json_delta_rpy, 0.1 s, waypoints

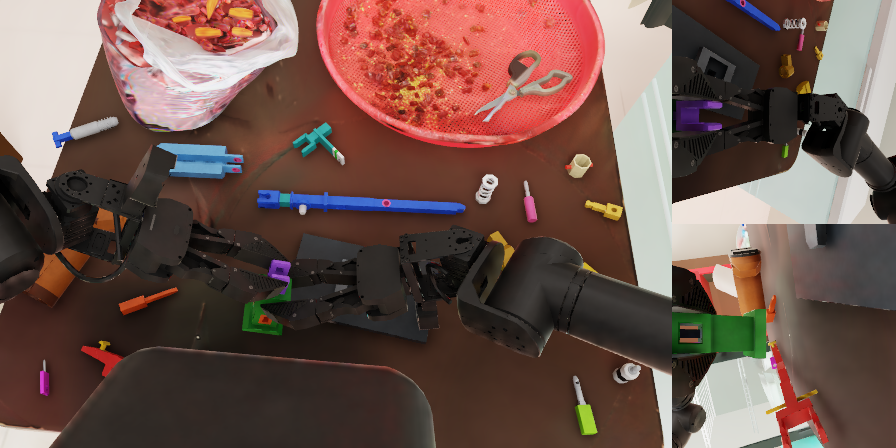R 313 60 113, -13 96 -24, -98 -8 21, 34. L 325 54 164, -3 -87 -50, -97 -9 21, 28. Camera 73 -45 819, 45 4 -89, 9 -100 0

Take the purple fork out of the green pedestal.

{"right": {"position": {"x": 0.0, "y": -0.2, "z": -0.3}, "rotation": {"roll": -0.3, "pitch": 0.5, "yaw": -0.2}, "grip": 0.20}, "left": {"position": {"x": -0.9, "y": -8.3, "z": 12.7}, "rotation": {"roll": -0.3, "pitch": -0.1, "yaw": -0.5}, "grip": 0.14}}
